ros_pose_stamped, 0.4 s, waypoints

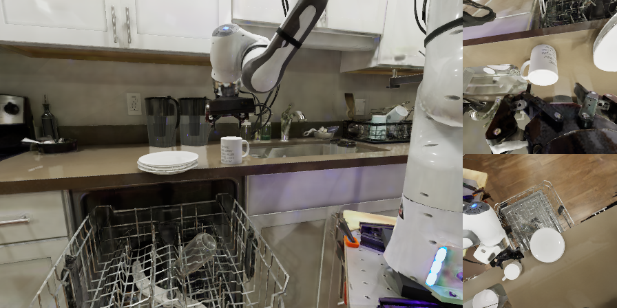R 546 -260 138, 25 -56 -79, 88 48 -6, 83. Camera 184 526 224, 39 -90 -21, -92 -40 0
pose: {position: {x: 0.5457, y: -0.2601, z: 0.1380}, orientation: {x: 0.476, y: 0.819, z: -0.188, w: 0.261}}
gripper: {position: 0.0827}

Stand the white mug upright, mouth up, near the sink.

pose: {position: {x: 0.5207, y: -0.2184, z: 0.1077}, orientation: {x: 0.484, y: 0.680, z: -0.321, w: 0.447}}
gripper: {position: 0.0834}
